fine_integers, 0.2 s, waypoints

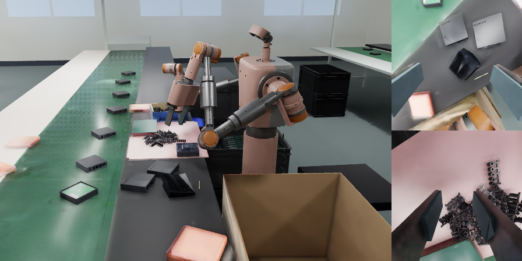R 397 -167 93, -4 7 -100, 43 90 5, 35. L 463 388 283, 33 0 -94, -62 -76 -22, 78. Camera 524 1712 729, -10 -93 -34, -99 11 0
39680,-16744,9345,-6851,-30095,-930,3515,46283,38839,28329,-27983,10392,-4766,7799

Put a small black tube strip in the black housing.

39860,-10879,8345,-3563,-30045,-370,3398,46284,38785,28328,-27982,10379,-4757,7799
